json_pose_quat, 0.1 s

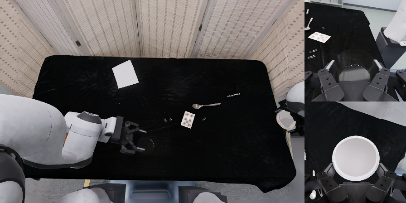R 358 -542 205, 0 0 -100, -95 -32 0, 82. L 272 46 115, -10 -87 -49, -99 3 16, 70. Camera 133 -9 861, 41 2 -91, 4 -100 -1
{"right": {"position": [0.358, -0.542, 0.205], "rotation": [0.001, 0.811, -0.585, -0.001], "gripper": 0.082}, "left": {"position": [0.272, 0.046, 0.115], "rotation": [0.407, 0.629, -0.591, 0.300], "gripper": 0.070}}

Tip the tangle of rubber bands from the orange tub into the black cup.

{"right": {"gripper": 0.042}, "left": {"position": [0.292, 0.074, 0.095], "rotation": [0.379, 0.643, -0.634, 0.200], "gripper": 0.033}}
